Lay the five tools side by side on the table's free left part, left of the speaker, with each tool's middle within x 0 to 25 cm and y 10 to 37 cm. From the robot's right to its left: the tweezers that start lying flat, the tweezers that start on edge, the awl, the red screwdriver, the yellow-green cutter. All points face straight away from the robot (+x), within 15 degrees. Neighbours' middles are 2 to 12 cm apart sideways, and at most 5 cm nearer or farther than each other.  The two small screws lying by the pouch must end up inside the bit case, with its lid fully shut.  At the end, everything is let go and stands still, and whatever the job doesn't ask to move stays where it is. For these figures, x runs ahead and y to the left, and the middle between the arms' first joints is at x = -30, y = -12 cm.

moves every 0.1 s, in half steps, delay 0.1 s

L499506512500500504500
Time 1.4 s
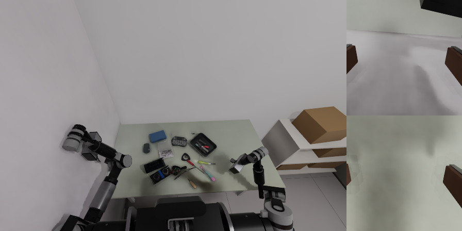C548 R615782364497597522572487568074e655778317 L381722358497600502508503400074e423721347

L499514526500500506500
L497528552499500512486
L496540576497502520486
L517548587497510518484
L535552592499516514488
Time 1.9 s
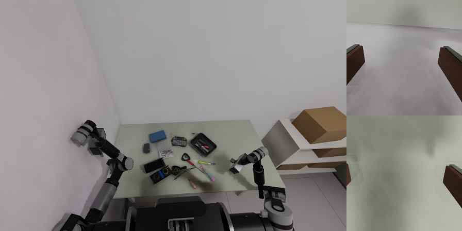C548 R615782364497597522572487568074e655778317 L381729372485599502507503400059e425727345

L562546581498526504490
L586542575496536496492e513520489
L597538567496540492492e502518494
L597536565497542490495
L605534566495544490494
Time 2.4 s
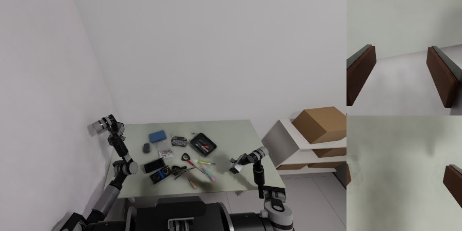C548 R615782364497597522572487568074e655778317 L401741394487599505476502403042e431731341

L607534566494544492495
L603534564494544492493e494484508
L605534566492544492494e481476515
L587530559492538494494
L580524548494534494500
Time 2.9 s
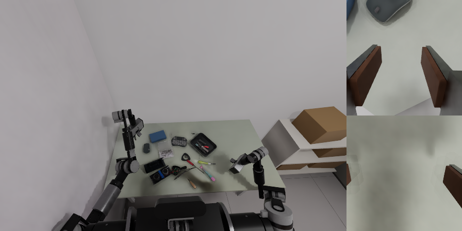C548 R615782364497597522572487568074e655778317 L430750412496600503439500421032e433726342

L554514533496524496500
L533508520496514498500
L515504511e483490509
Le488502505
hold
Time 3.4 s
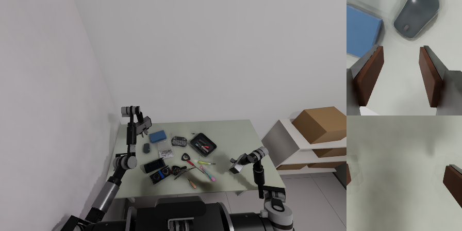C548 R615782364497597522572487568074e655778317 L441754419499600500427500432030e431718345

hold
hold
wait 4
Le500500500
L506504502498504500500e500494500
L512510505498510500500e498486502
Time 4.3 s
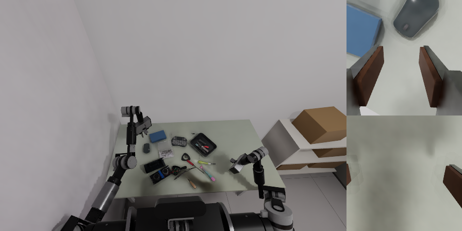C548 R615782364497597522572487568074e655778317 L441754419499600500427499432029e431717345

L518514507496516502500e498482504
L524518505494522502500e496472506
L532518504494526502500e498468504
L540520500494530502500e498464504
L546520496494534502500e496462504
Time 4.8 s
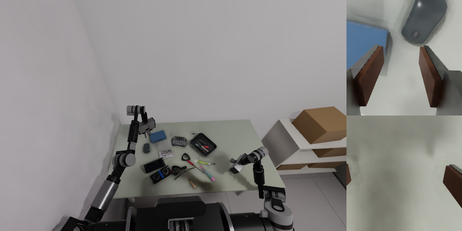C548 R615782364497597522572487568074e655778317 L448759420497600495415495448029e430711346

L555522489494538502500e496458504
L563520481496544500500e500458500
L567518474496546500500e502456498
L584516460496550498500e496452500
L579512454498552498500e492446500
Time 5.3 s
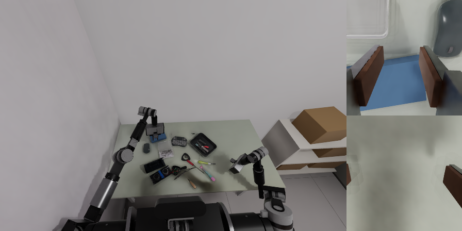C548 R615782364497597522572487568074e655778317 L465765415495600493401494486029e429699346

L573508444498554498500e490448499
L582504432500556496500e494448496
L578502426502554496500e494450494
L572498418500554496500e496454492
L569494415502552496500e498456492
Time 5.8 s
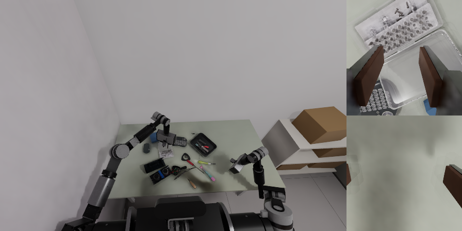C548 R615782364497597522572487568074e655778317 L487767397495600496407497537029e427685346

L561494415502550494500e496458492
L552494417502546494500e494462492
L542492424502540496500e496468492
L532492434502534496500e498472492
L525494445502528496500e496478494
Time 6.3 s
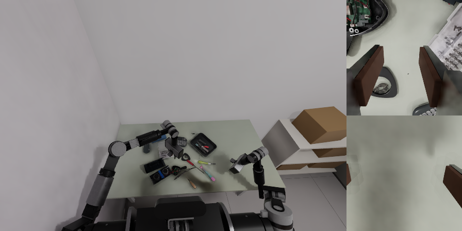C548 R615782364497597522572487568074e655778317 L501766375498600499431499573029e426675344

L516494459502520498500e498484496
L509496474500512498500e498490498
L502500492e500496500
L500500500
hold
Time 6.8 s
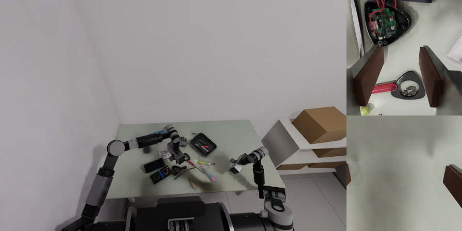C548 R615782364497597522572487568074e655778317 L504765367500600500441500581029e426672343

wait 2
L507506490
L513512481500504500500
L524526463500508500490
L533540446500510500491
L535548442500510502492
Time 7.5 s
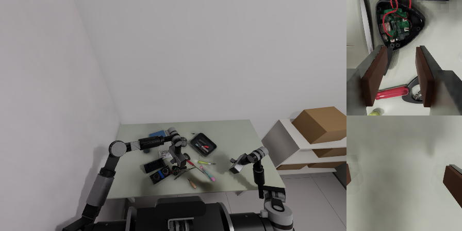C548 R615782364497597522572487568074e655778317 L508769361500600500445500583022e428673342

L533550446500508502494
L522538465
L511526481e508526504
L504512492e498518506
L502504496
